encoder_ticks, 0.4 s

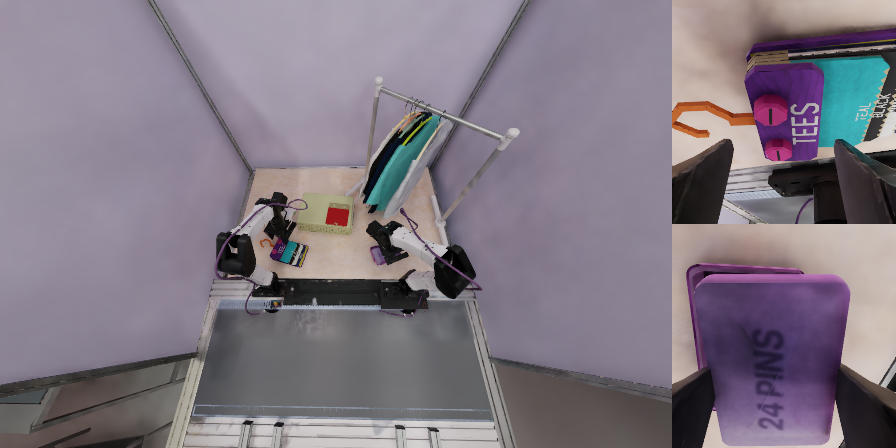R joints 38 74 44 -68 24 112, 159 -230 61, 13 -39 -91, -95 -30 -1, 79. L joints -9 88 62 -64 -4 13, 223 291 87, 1 6 -100, -37 -93 -6, 71. Camera -164 -15 962, 47 3 -88, 1 -100 -3
2477,2895,2551,1275,2319,3327,79,1949,3046,2749,1321,2007,2194,71

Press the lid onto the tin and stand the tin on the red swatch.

2477,2936,2542,1336,2330,3366,60,1949,3046,2749,1321,2007,2194,72
